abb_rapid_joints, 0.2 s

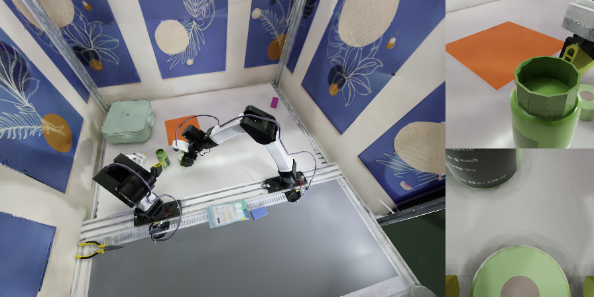R joints 58 124 78 -3 -13 -15, 256 166 7, 14 65 -75, 98 -21 0, 66. L joints 44 73 14 -11 77 71, 230 298 83, 73 -65 -21, -66 -75 -2, 88. Camera -272 89 813, 55 -14 -83, -25 -97 1
T_ROB_R: MoveAbsJ [57.6,124.0,77.7,-3.5,-12.9,-14.8], vmax, fine, tool0;
T_ROB_R: g_MoveTo 66.4;
T_ROB_L: MoveAbsJ [44.4,73.3,14.4,-11.1,77.4,71.1], vmax, fine, tool0;
T_ROB_L: g_MoveTo 88.4;

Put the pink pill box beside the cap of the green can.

T_ROB_R: MoveAbsJ [57.7,121.1,79.8,-9.2,-12.6,-14.7], vmax, fine, tool0;
T_ROB_R: g_MoveTo 67.9;
T_ROB_L: MoveAbsJ [52.5,64.5,18.0,-33.5,74.5,79.4], vmax, fine, tool0;
T_ROB_L: g_MoveTo 89.4;
